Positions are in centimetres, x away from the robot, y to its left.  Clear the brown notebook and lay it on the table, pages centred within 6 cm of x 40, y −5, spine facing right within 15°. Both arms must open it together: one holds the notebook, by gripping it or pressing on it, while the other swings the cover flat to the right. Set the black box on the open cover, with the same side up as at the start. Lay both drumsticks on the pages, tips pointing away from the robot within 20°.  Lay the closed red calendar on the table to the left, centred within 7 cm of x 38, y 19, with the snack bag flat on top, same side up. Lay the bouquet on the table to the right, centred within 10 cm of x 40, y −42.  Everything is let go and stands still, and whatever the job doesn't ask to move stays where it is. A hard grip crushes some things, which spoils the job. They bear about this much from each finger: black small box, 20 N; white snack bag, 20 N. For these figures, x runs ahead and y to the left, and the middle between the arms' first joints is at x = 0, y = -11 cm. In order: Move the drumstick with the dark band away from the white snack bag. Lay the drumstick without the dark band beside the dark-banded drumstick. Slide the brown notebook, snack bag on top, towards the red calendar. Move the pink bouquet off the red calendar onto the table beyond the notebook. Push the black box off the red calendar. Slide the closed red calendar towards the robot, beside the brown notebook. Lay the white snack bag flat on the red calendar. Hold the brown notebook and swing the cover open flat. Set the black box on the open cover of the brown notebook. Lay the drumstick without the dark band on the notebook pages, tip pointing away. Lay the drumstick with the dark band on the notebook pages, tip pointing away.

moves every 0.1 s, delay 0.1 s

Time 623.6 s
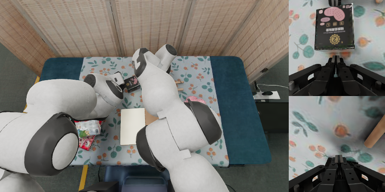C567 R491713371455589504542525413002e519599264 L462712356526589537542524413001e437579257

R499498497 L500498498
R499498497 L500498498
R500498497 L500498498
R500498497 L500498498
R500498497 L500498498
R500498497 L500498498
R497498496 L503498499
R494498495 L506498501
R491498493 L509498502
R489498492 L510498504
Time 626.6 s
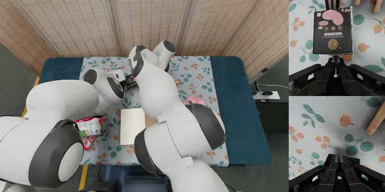C567 R489705370456590506541526412002e518595261 L464705357524590537541525412001e441576254

R492499491497498501499 L509495502
R492499491498498501499 L509495503
R492499492 L509495503
R491499492 L509495503
R491499492 L509495503
R491499492 L509495503
R491499492 L509495503
R491499492 L509495503
R496495484497499501499 L513492496
R500492477497499501499 L518488488
R508491465496499500499 L525488476498499498499
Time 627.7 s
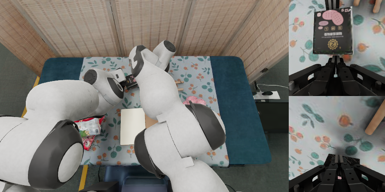C567 R490705369456590505541525412002e519593260 L464705356525590537541525412001e442575252

R514492456496498500499 L531489467498499497499
R512493457497498501499 L530490468498499497499
R513494454497497501499 L531492465498498497499
R514495453498497501499 L531493464498497497499
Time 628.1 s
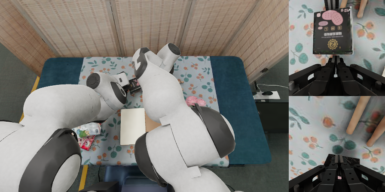C567 R496704359457590502540521411002e520587256 L471704347526591534539522411001e443571248

R512496457498497500499 L530494467499497497499
R513496455 L531494465499497497499
R514496454499497500499 L532494464499497497499
R512495457 L530494467499497497499
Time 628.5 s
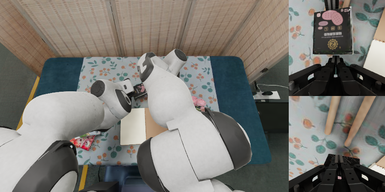C567 R503705348458591500541518411002e522580251 L477704336527591531540519410001e444568244

R514495455499498500499e518472479 L531493466499497497499
R515494454498498500499e521472478 L532493465499497497499
R513493458 L530492468499498497499
R513493457499497501499 L530492467499498497499
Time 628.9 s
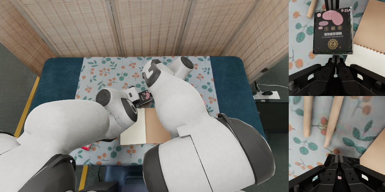C567 R509705338460592498541516410002e525575247 L484704326528591529541517410001e445566241

R513493456499497501499 L531492466499498497499
R511493459499497501499 L529492470500498498499
R513493457 L531492468500498498499
R514493456499498501499 L532492467500498497499
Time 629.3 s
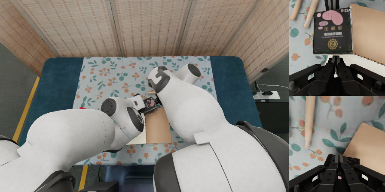C567 R516705327461592495541513410002e530569242 L491704315528592527541514410001e447564237

R512493459 L530492471499498497499
R513493458499498501499 L530492470499499497499
R512492460 L529492471499499497499
R510492463499497502499 L527492474500498497499
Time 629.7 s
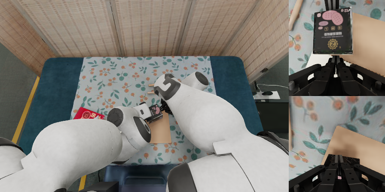C567 R523705316462592493541511409002e535565238 L498705303529592525541511410001e449563234

R508495467499497502499 L525495478500499497499
R505498473 L522498484
R502499478 L519500490
R499499486 L516500498
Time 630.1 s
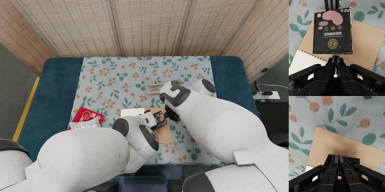C567 R528706306461592491542508409002e539562234 L503704293529593524542510410001e450562232

R497501493 L514505506501499497499
R496502499 L513508511501498497499
R495504502 L512511514501498497499e518511512
R495506503 L512512514e519511511
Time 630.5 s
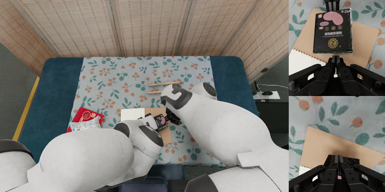C567 R528707303461592490542508410002e540561233 L504705290530592524542510410001e452562231

R495508503 L512513514
R495511502 L512513514
R495513503 L512514514
R495512503 L513511514
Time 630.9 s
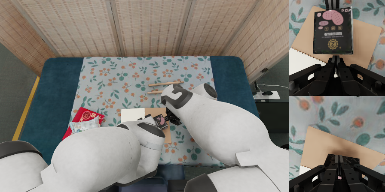C567 R528708303461591491542509410002e540561234 L503707290529592525542511410001e456563231

R496510503 L513507514
R496508504 L513504515
R495506504 L513503515500499497499
R495505504 L512503515500499497499
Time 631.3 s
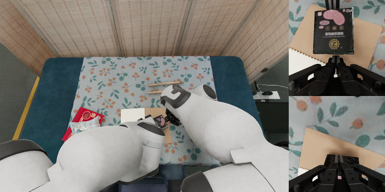C567 R529709303461592491542509410002e539562235 L504709290529592525542511410001e457564232

R495505504 L512503515500499497499
R495505504 L512503515500499497499
R495505504 L512503515500499497499
R495505504 L512503515500499497499
R495505504 L512503515500499497499
R495505504 L512503515500499497499
R495505504 L512503515500499497499
R495505504 L512503515500499497499
R500505507 L507502513500499497499
R505504510 L502502510500499497499
R510503512 L497500507500499497499
R515501514 L492499505
R517493516 L488491503
R519485518 L484483501
R520471519502492498499 L481475501
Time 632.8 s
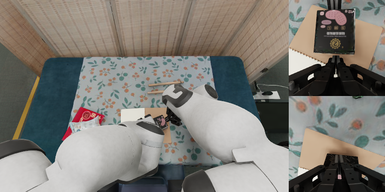C567 R530709303460591490543509410002e540562235 L504708291531592525542510410001e456564231

R517473519502493498499 L480472497499498500499
R512476518503496499499 L480477494
R510469516503492499499 L476469490497498503499
R510475521505477497540 L450474489496499505499
